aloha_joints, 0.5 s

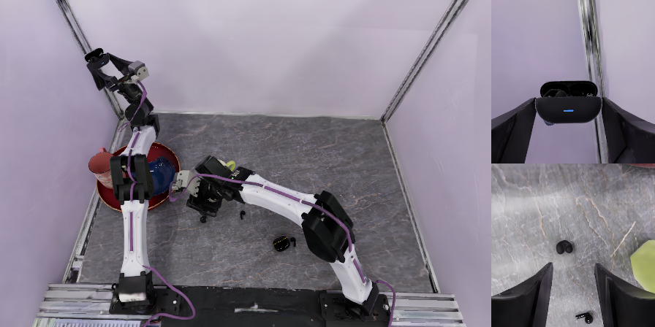R joints 54 126 104 -33 -16 -23, 275 157 93, 7 62 -78, 99 -11 1, 45. L joints 6 157 135 81 -27 49, 623 475 368, 39 51 77, 86 -49 -12, 68. Camera -101 24 939, 54 0 -84, 2 -100 1
[0.109, 2.737, 2.359, 1.421, -0.476, 0.851, 0.82, 0.948, 2.199, 1.818, -0.582, -0.283, -0.409, 0.54]

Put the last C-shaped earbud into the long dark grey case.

[0.112, 2.728, 2.357, 1.423, -0.478, 0.852, 0.54, 0.963, 2.239, 1.723, -0.458, -0.307, -0.431, 0.55]
